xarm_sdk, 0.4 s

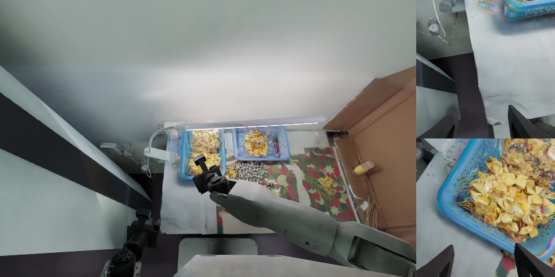R 410 81 145, 47 28 -84, 50 -86 0, 60. L 230 274 152, 63 -11 -77, -16 -99 0, 49. Base. Head 0 63. Camera 160 61 980, 45 0 -89, 1 -100 0
right.set_servo_cartesian([410.2, 81.5, 144.8, -179.8, -33.1, 30.1])
right.set_gripper_position(566)
left.set_servo_cartesian([229.7, 274.3, 152.2, 180.0, -39.9, -9.5])
left.set_gripper_position(463)
base.move(0.0, 0.0, 0.0)
head.move(0.0, 63.1)

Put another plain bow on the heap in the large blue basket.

right.set_servo_cartesian([408.9, 80.2, 144.1, -179.8, -33.1, 30.1])
left.set_servo_cartesian([229.7, 274.4, 152.2, 180.1, -40.0, -9.5])
left.set_gripper_position(467)
